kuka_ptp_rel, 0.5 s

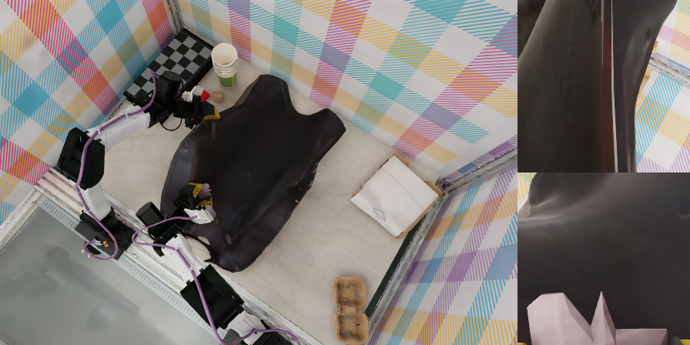R joints 77 116 74 -14 71 102, 254 76 144, 96 -5 -27, -23 -67 -70, 49. L joints 1 108 76 -13 50 -73, 473 182 173, 46 -76 -46, 52 -18 83, 9. Camera 110 -223 1293, 24 16 -96, 55 -83 0

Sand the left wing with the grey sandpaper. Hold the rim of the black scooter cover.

R: PTP_REL {A1 -1.07, A2 3.43, A3 -5.00, A4 -3.34, A5 -0.15, A6 5.65}
R: GRIP(6.8)
L: PTP_REL {A1 0.00, A2 0.00, A3 0.00, A4 0.03, A5 0.05, A6 -0.01}
L: GRIP(0.0)
